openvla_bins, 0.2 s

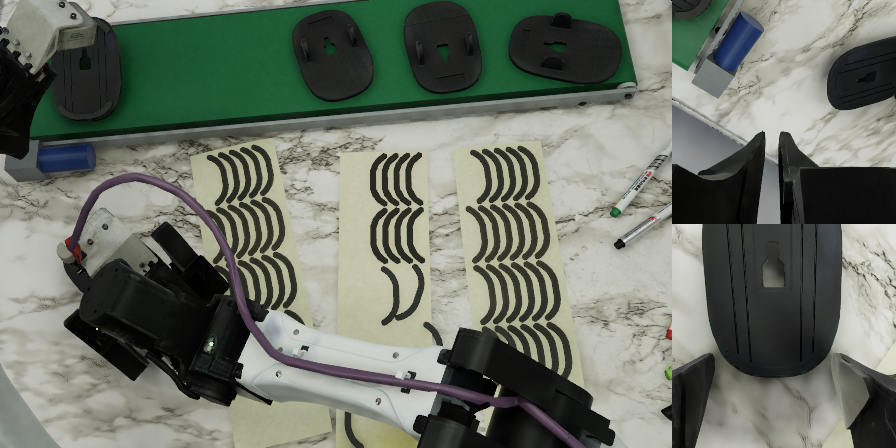R -204 88 890, -53 -24 81, 67 -71 23, 87. L -325 -88 823, 28 22 93, 67 65 -35, 12. Camera 852, -9 -38 -92

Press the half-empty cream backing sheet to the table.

130 129 125 128 128 128 255 128 128 128 128 128 128 37
